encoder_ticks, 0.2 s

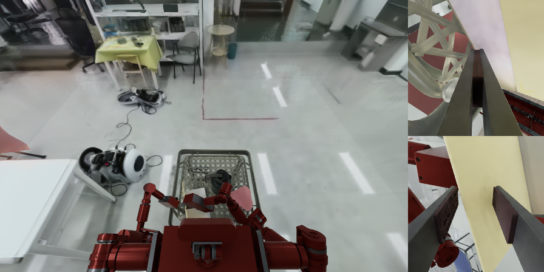R joints 132 -113 -123 -90 33 97 67, 256 128 184, 11 67 -73, -13 -72 -68, 34. L joints -96 -97 99 -102 -47 115 -6, 266 157 23, -31 -70 -64, -27 -59 76, 0. Camera -41 3 1197, 64 1 -77, -1 -100 -1
3549,764,643,1026,2427,3154,2812,34,953,941,3176,882,1509,3353,1985,0

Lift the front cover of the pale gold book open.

3579,784,607,1026,2462,3133,2857,34,953,941,3176,882,1509,3353,1985,0
